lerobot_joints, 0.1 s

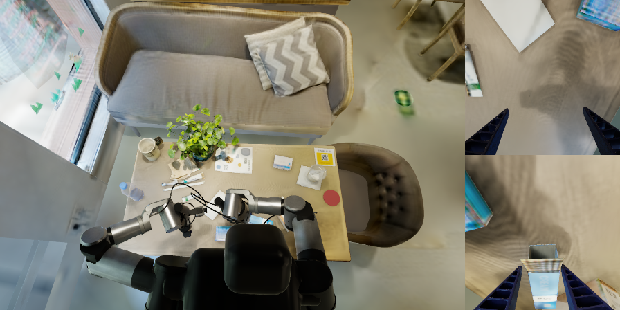R joints -69 -15 81 -83 -62 95 -80, 257 -53 44, -7 -25 -97, 97 -26 -1, 50. L joints -29 80 -54 -130 59 62 99, 230 250 92, 5 -16 -99, -95 -33 0, 95. Camera 69 32 1355, 38 1 -92, 3 -100 0
{"right_j1.pos": -69.3, "right_j2.pos": -15.4, "right_j3.pos": 80.7, "right_j4.pos": -82.7, "right_j5.pos": -62.3, "right_j6.pos": 95.1, "right_j7.pos": -79.7, "right_grip.pos": 48, "left_j1.pos": -29.1, "left_j2.pos": 80.2, "left_j3.pos": -54.1, "left_j4.pos": -130.2, "left_j5.pos": 59.0, "left_j6.pos": 61.8, "left_j7.pos": 99.1, "left_grip.pos": 92}

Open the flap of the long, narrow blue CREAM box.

{"right_j1.pos": -69.3, "right_j2.pos": -15.4, "right_j3.pos": 80.7, "right_j4.pos": -82.4, "right_j5.pos": -62.1, "right_j6.pos": 95.0, "right_j7.pos": -79.8, "right_grip.pos": 48, "left_j1.pos": -29.1, "left_j2.pos": 80.2, "left_j3.pos": -54.1, "left_j4.pos": -130.2, "left_j5.pos": 59.0, "left_j6.pos": 61.8, "left_j7.pos": 99.1, "left_grip.pos": 91}
